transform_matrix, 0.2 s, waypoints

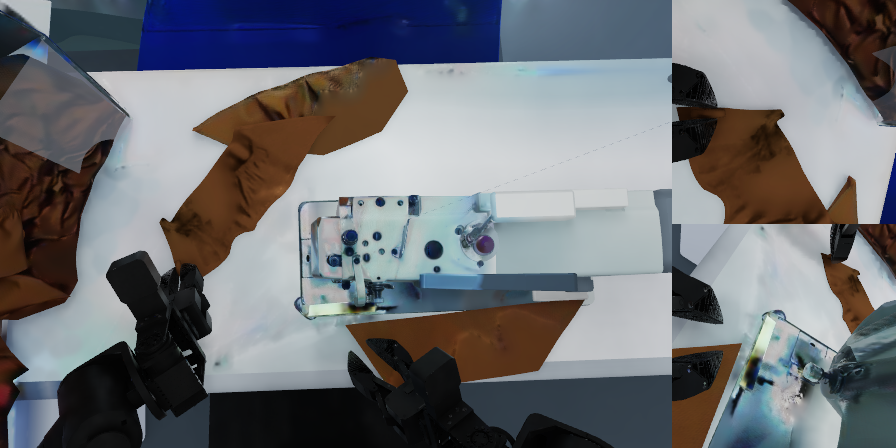R 221 -44 43, 42 48 -77, 50 -83 -25, 27. L 341 241 15, 50 20 -84, 38 -92 1, 9. Camera 321 20 862, 11 -3 -99, 0 -100 3
right matrix: 0.757 0.503 0.417 0.221 0.283 -0.828 0.485 -0.044 0.589 -0.248 -0.769 0.043; gripper: 0.027
left matrix: 0.777 0.384 0.499 0.341 0.329 -0.923 0.198 0.241 0.537 0.011 -0.844 0.015; gripper: 0.009

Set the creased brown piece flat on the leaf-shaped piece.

right matrix: 0.757 0.504 0.417 0.221 0.284 -0.827 0.485 -0.044 0.589 -0.249 -0.769 0.043; gripper: 0.028
left matrix: 0.793 0.363 0.489 0.342 0.312 -0.932 0.186 0.245 0.523 0.005 -0.852 0.015; gripper: 0.000
